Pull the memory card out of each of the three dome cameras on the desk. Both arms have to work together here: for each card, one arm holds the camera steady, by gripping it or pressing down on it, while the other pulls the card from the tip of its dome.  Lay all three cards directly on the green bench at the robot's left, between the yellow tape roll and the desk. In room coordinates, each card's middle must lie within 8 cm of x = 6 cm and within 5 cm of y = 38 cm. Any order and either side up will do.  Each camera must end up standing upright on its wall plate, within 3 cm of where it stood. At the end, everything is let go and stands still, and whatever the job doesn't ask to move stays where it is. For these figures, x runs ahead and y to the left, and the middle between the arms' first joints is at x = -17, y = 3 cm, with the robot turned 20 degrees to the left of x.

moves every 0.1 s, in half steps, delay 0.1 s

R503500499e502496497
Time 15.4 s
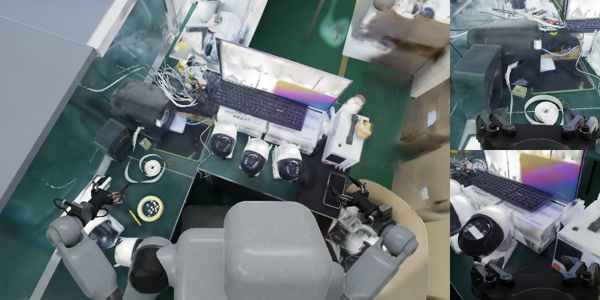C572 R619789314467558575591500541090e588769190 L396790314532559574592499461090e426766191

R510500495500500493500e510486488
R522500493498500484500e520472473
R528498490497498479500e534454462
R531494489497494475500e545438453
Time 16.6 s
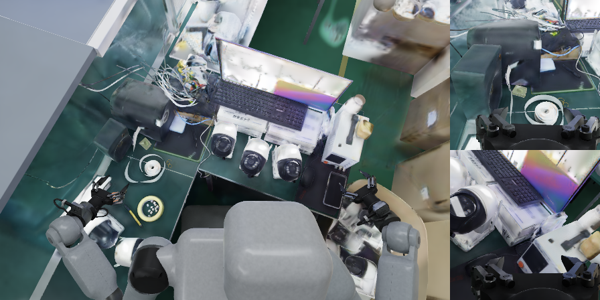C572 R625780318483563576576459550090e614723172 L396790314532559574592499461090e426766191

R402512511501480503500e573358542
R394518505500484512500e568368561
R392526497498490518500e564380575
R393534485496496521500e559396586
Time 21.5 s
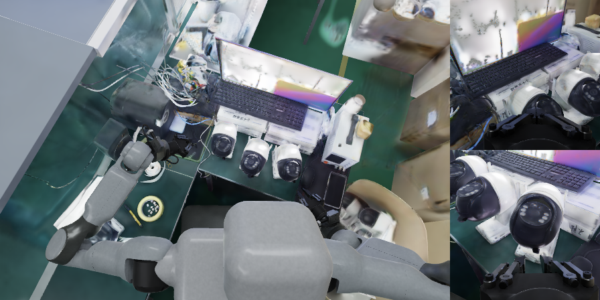C572 R582806308470564571592500539025e647682223 L481775352569557544554499416000e382745248

R506504509 L567504510500508500500
R506506506 L571506505500506500500
R504506505 L570506502500506500500e507482562
R504506505501498498500 L570506498499508502500
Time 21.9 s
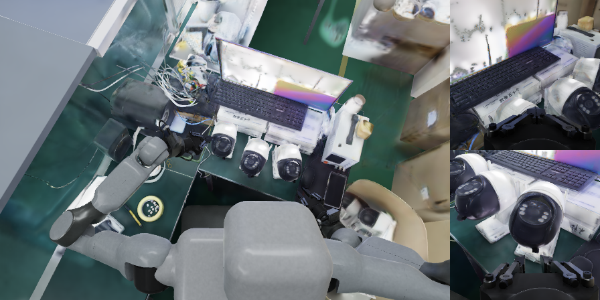C572 R582806308470565570592500539025e647682224 L495775354571557540550499413000e384743260

R504506505 L569506497499506502500
R504506505 L568508494
R504504505 L568510491500504500500
R504504505500498500500 L571508486
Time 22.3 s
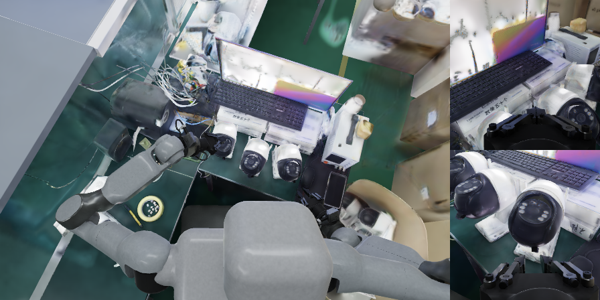C572 R583808309470565570592499540025e647683224 L509776354572558538547499412000e387741272

R503506507 L569508485500504500500e525492554
R505504508 L569508485
R502504508 L569506485500506500500
R502504508 L569508485e536496552
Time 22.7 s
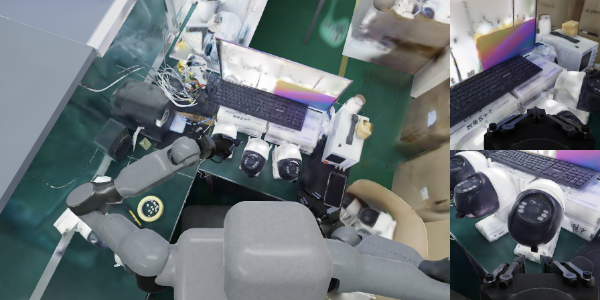C572 R583808309469565570591500540025e648684225 L523778351573557536545499411000e393741282

R502504508 L566508490499504502500e537492553
R503506509 L568508487
R502506508 L567510489502502501500
R502504508499498497500 L566510486500504500500
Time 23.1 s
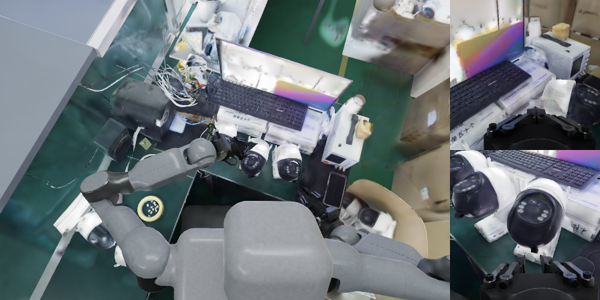C572 R582809310469565570591500541025e648685226 L537779349574557535543499410000e401742292

R502504508 L566510486e547496545
R502502508 L566508490499502502500e549492546
R503504507 L567508489502504501500
R503504507 L567508489
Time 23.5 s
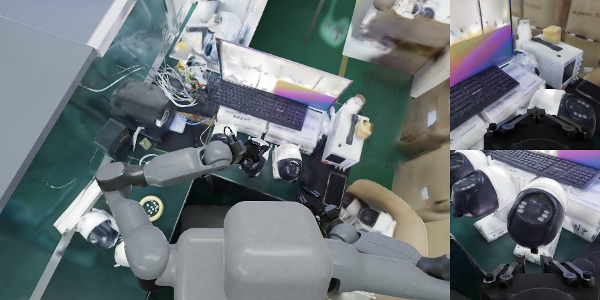C572 R582810311469565569591499541025e648686226 L551780346575557533541499409000e412743300

R503502507 L567512489499504502500
R503502507 L565520488e554488538
R504502505 L559526493e550482537
R504502505 L533520497
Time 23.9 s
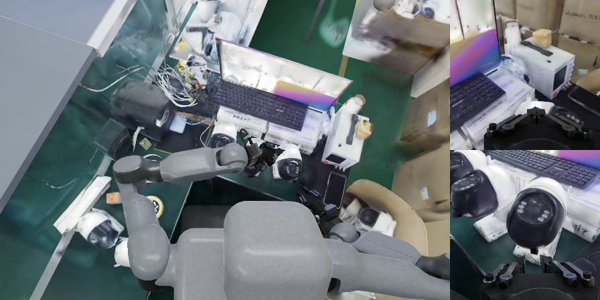C572 R582810312469565569591500541025e648686227 L565782344576557531539499408000e422744306

R504502505 L521528497
R504502505 L518536505500500500500e517482518
R502502504 L520542499e518474524
L508526505
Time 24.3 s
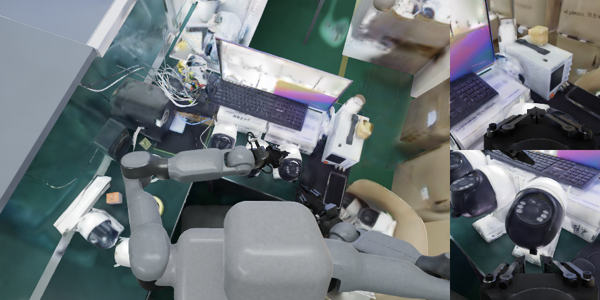C572 R582811312469565569591499541025e649687227 L571788343576557530538498408000e428742310

L506520502
L506520502e507478514
L504524501e508472517
L501520506
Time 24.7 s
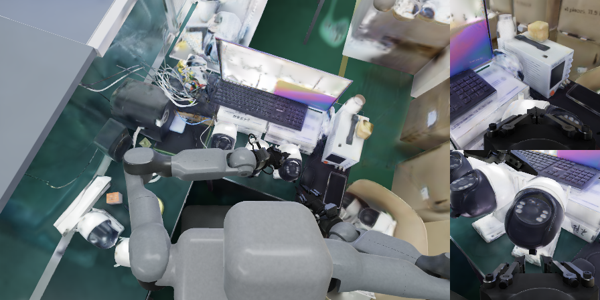C572 R582811313469565569591499541025e649687227 L572792343576558530538498408000e429739312

L502516504
L504512501
R499500502 L504512498e507480512
L504512498e507476514
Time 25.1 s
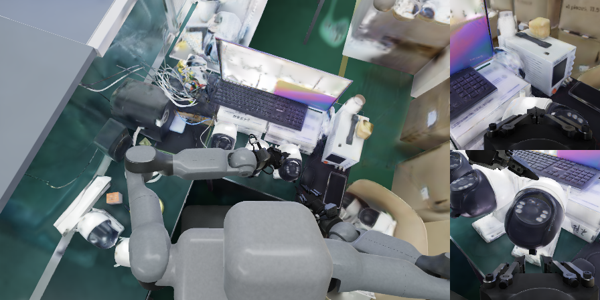C572 R582811313469565569591499541025e649687227 L573795343576558531538499408000e431737314

R500500500 L499512504
L501510503
L498510499
L498508499
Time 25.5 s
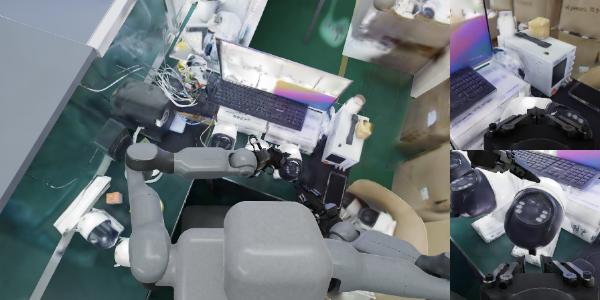C572 R582811313469565569591499541025e649687228 L573795344576557531538499408000e431735315

L498508496
L498508496
L498508496
L498508496
L497508498
L497508498
L497508498
L497508498
L498508496
L497508498
L497508498
R497508508 L497510498
R493516515 L497512498
R489518521 L498512496
R489518521499500502500 L498512496
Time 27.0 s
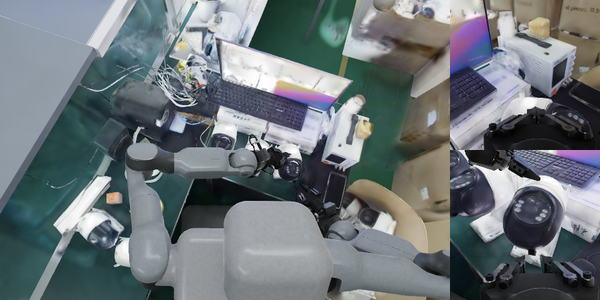C572 R582813314469565569591499541025e649689229 L574795344576557531538499408000e432734315

R490514520 L498512496e503486507
R491510518 L496512495e503482509
R495504511502500501475 L496512495
R498500506502500501475 L496512495
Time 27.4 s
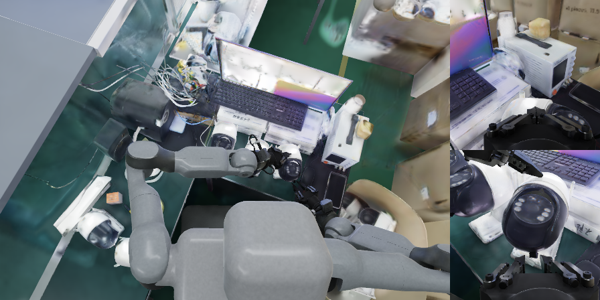C572 R580816317469565569591500541020e650693233 L574796344576557531539499408000e432733316

R501498503500500500486 L496512495
R499500502500500500492 L494512494
R499500502500500500492 L494512494
R499498502500500500492 L496512495
R502500497 L496512495
R504504491 L494512494
R507504485 L494512494
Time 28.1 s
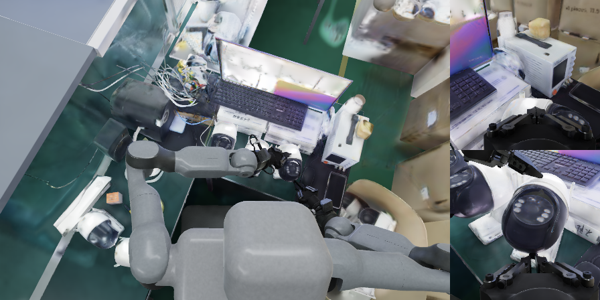C572 R580816317469565569591500541010e650693233 L574796344576557531538499408000e432732316

R508504481 L494512494
R507490478 L494512494
R505478474 L494512494
R500480481 L494512494
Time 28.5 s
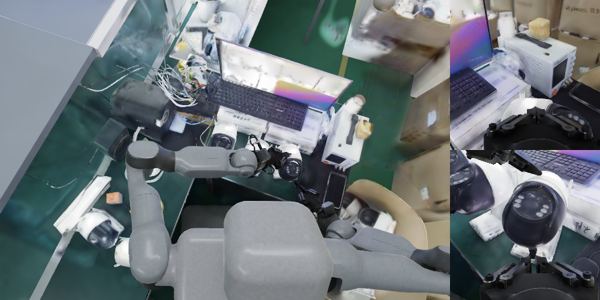C572 R582815314469565569591500541010e650691231 L574796344576557531538499408000e432732316

R500472478 L494484494e497480508
R500458471 L494456494e493468510
R501470479 L499458497
R504488493 L504472505
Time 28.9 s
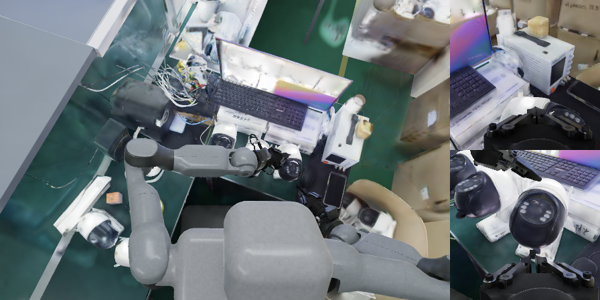C572 R582809310469565569591500541010e648685226 L573793343575559530538499408000e432729317

R499498497 L502490504
L501492503
R497500498 L501492503
R497500498 L502490504
L502492504
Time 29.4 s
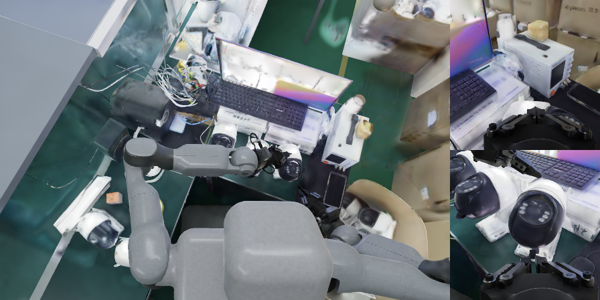C572 R582808310469565569591500541010e648683224 L573791343575558530538499408000e432729318

L502494501
hold
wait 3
R478500500500494500492 L496488502
R457502501500488500492 L493476503
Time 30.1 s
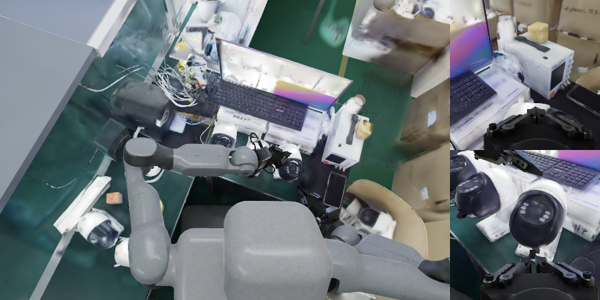C572 R581808309468565569591500542010e648684225 L573790343576558531538499408000e431728318

R436502504500484500492 L492470505
R427502505500480500492 L492472502
R422500506502478501492 L492474502e493466507
R424500508502480501492 L492474502e492462509
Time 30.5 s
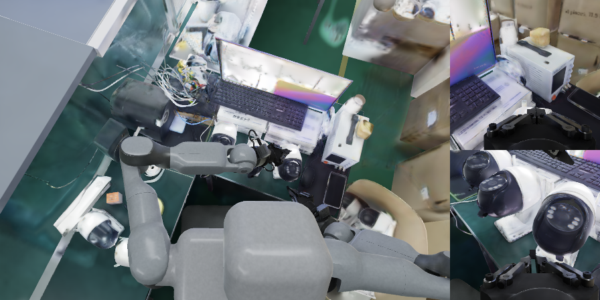C572 R570809309461566564585499552010e649689229 L572785344576558531539499408000e429725318

R422502506500480500492 L489474502
R422500506500478500492 L487478501
R421498508502478501492 L486478503
R421500508502480501492 L483478504e484466502
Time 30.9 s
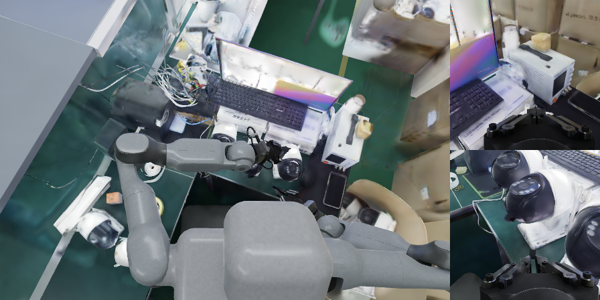C572 R555810310453567557577499564010e650696236 L569779345575558531539499408000e427719319

R421502508502480501492 L482478502e484460502
R422502509502480501492 L481480504
R423504512502482501492 L478488505
R425506513502484501492 L476492504
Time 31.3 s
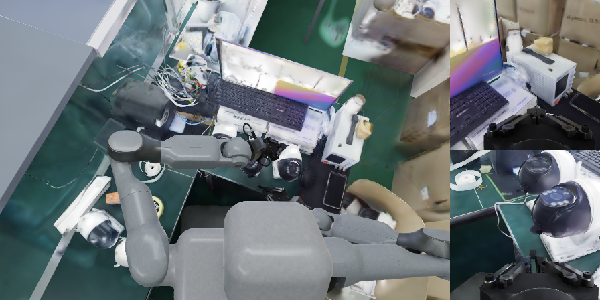C572 R540811310445567551567499574010e650706245 L566775347576558531539499408000e424713319

R425508513502484501492 L475492505
R425508513500484500492 L475490505e480470494
R425510516500484500492 L474492507e480468494
R424508518502486501492 L472498506
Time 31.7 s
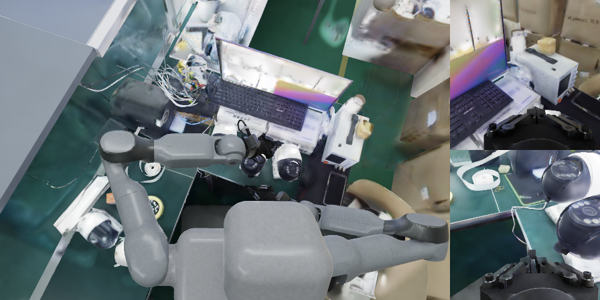C572 R526814312440567544559499581010e647716257 L560772348576557531539499408000e419710317

R425512516502486501492 L472502506
R424512515502486501492 L472500506
R425512516502488501492 L472500506
R426512519502488501492 L472502506502500501500
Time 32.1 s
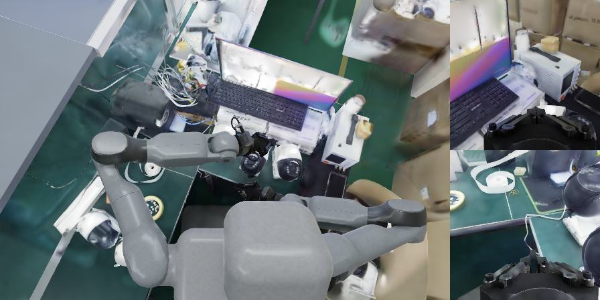C572 R512816314436567538551499586010e641726269 L555771350576558531539499408000e414707315

R426514519500488500492 L474502507
R426514519500488500492 L473502504
R425512516502488501492 L472502506e480482490
R425514516500488500492 L472502506500498500500e480482490
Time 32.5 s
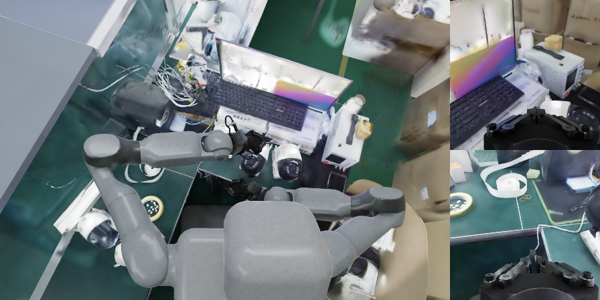C572 R498820317434567533544499590010e632734280 L549771352575558532539500408000e410706312

R425514516500488500492 L472502506
R426512519502488501492 L472504506
R427514517500488500492 L471502508
R427514517501488498492 L471502508
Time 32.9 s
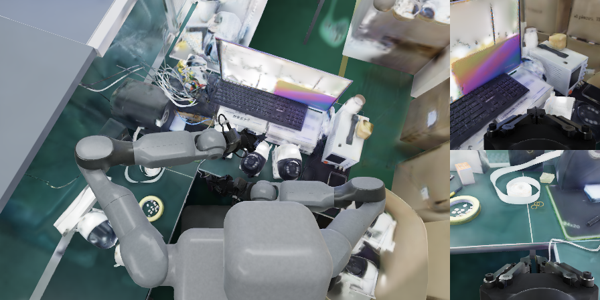C572 R484823319431567527536500593010e622741290 L544771354575557533540500408000e406703310

R424512518503488499492 L474502507
R425512516500488500492 L474502507
R427514517500488500492 L472502506
R428512520502488501492e431502548 L471502508
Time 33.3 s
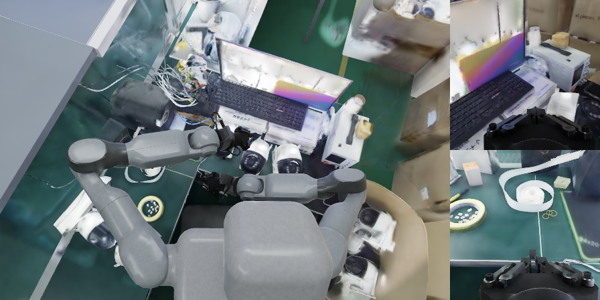C572 R470826321429568521528500596010e609745298 L538770356575557533540500408000e402702307

R428514520502490501492e429500547 L472502506
R429516518501488498492 L473502509
R437524512501490498492 L473502509
R449530512501494498492 L470504509500498500500
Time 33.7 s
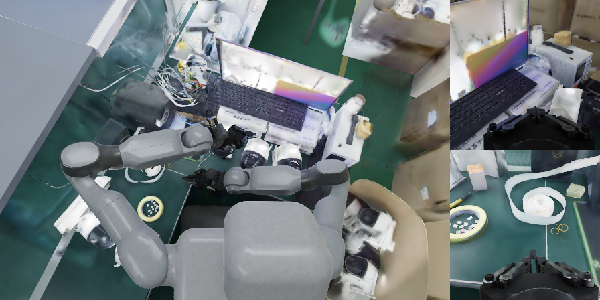C572 R456830324428567515520499598010e597746306 L533770357575557532539500408000e398701304

R463536505 L472504510
R473536501 L477504506
R484534499 L482502505
R490532501 L481502507
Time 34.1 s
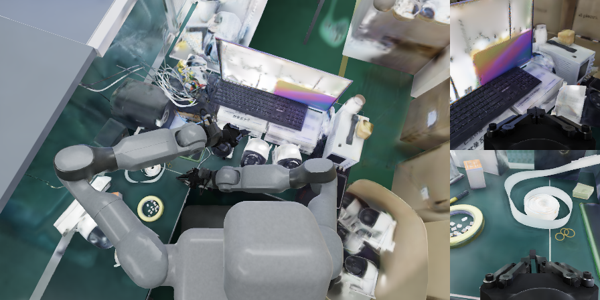C572 R449836325428568514518499598010e588749307 L528770359575557533540500408000e395701301

R494520501500498500515 L485502505
R498508499500498500516 L487502506
R501498503500500500513 L490504505
R502494504 L490504505
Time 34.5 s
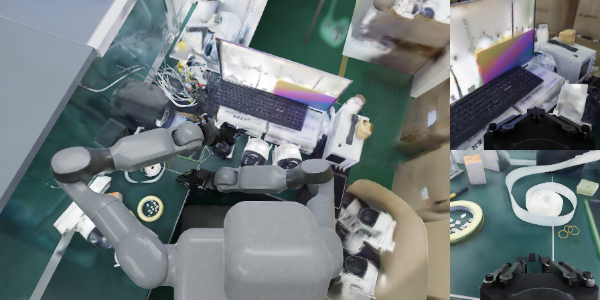C572 R448839325428568514518499598022e587750307 L525770360575557533540500408000e394700299

R506478502 L492504502
R511464502 L492504502
R521454501 L492504502
R532452499 L493504503
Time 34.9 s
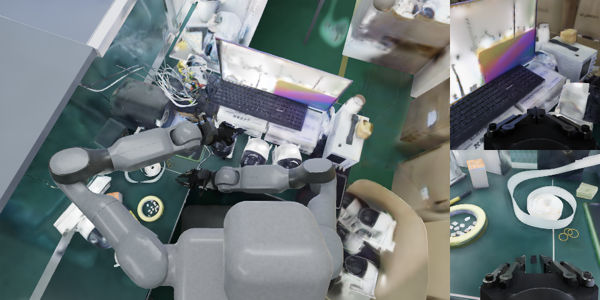C572 R449834324428568513517499598024e589748307 L524770360575557533540500408000e393700299

R534458498 L494504501
R531464501 L494504501
R526472500 L496504499
R517482504 L497504501
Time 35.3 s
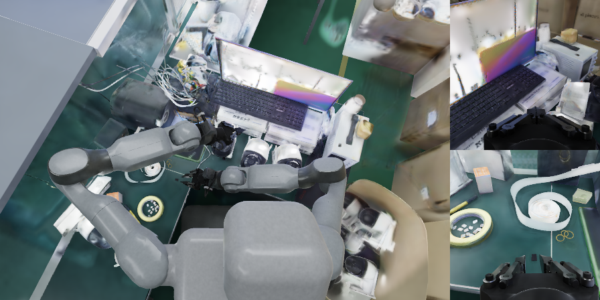C572 R455827322427568513517499598024e596744307 L523770361575557533540500408000e393700298

R515486503e511476509 L497504501
R515484503e510474511 L497504501
R515486503 L497504501
R512488503
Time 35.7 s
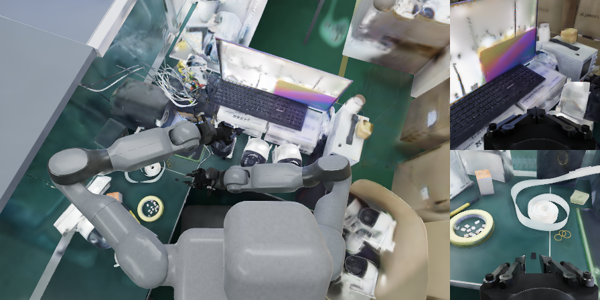C572 R457824322427567513518499598024e598741308 L523770361575557533540500408000e393700298

R511492502 L497500501
R509492501
R509492501
R509492501e505480508
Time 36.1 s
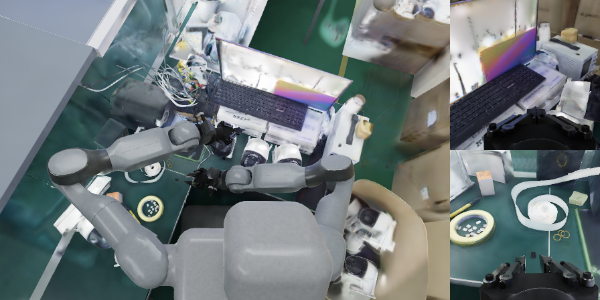C572 R459822321427567513518499598024e600739308 L523770361575557533540500408000e392700298

R508494503e501480510 L499500502
R504496505
R502498504
hold
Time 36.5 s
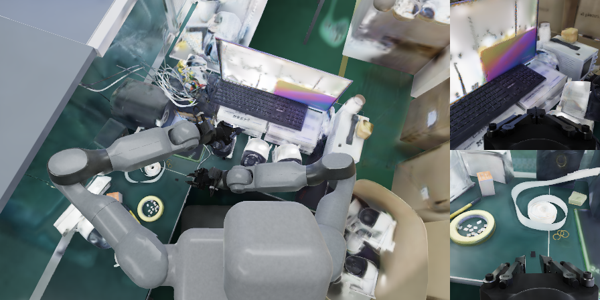C572 R460821321428568514518499598024e601737309 L523770361575557533540500408000e392700298

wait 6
R517496499499508497500 L505508496
R533490500498514496500 L510514492
R549484494496520495500 L513518487
R563484495495526492500 L514516485
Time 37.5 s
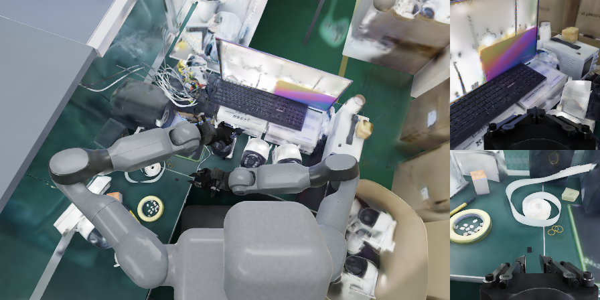C572 R465820322430569519525499597024e604737307 L523771361575557533541500409000e393701299

R566482490494528494500e540488478 L516516486498498499500
R565480492496528495500e537484483 L516516486
R566482493497526493500 L517518485
R565482495495528492500 L516518486
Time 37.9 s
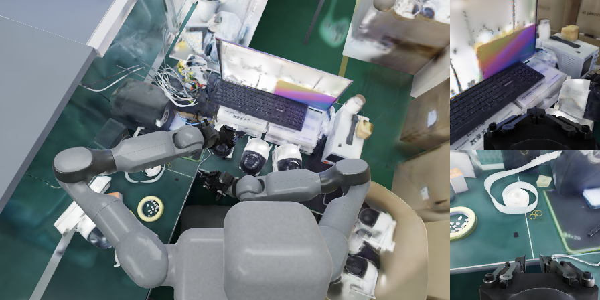C572 R478816321439573530544500590024e611735303 L526774359575557534542500409000e394702300

R566482493495528492500 L514520485
R565480492496526495500e527486484 L516518486
R565482492494526494500e524482489 L517518485
R567480496495528492500 L517518485
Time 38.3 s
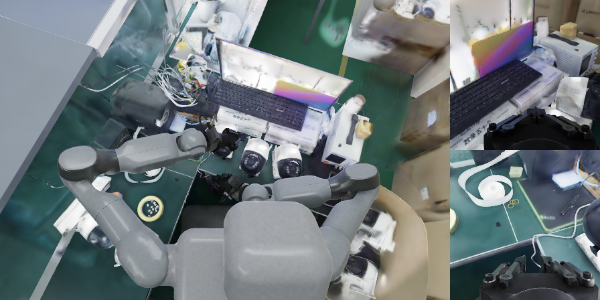C572 R492813320450577539562500579024e617734298 L528778357575557534542500409000e396704301

R564478496497528493500 L515520484
R562482493497528493500 L517518485e508524505
R563486495495530492500 L517518485e508524505
R563486495494532494500 L516516486
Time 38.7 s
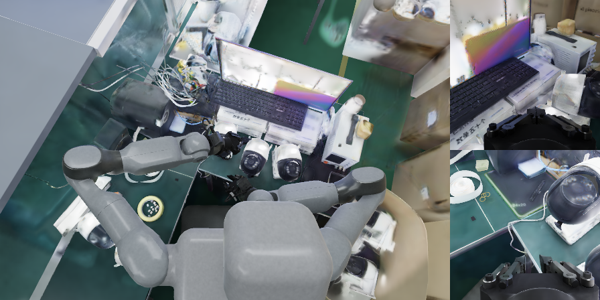C572 R506809320464581547577498563024e621733295 L530782355574558534542500409000e398707303

R560488499495534492500 L518514488
R560494496495534492500 L518516488
R550496497494532494500 L516518486
R550500497495532492500e485498516 L512518489
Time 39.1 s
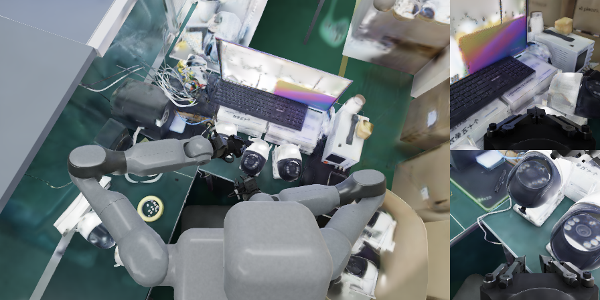C572 R519807320482584551591494542024e621735294 L533785353575557534541500409000e399710304

R526500500498518496500e486488522 L507512493
R519500503498514496500 L509510494
R530500505499520494500 L509510494
R527500506499520494500e460408576 L510512492
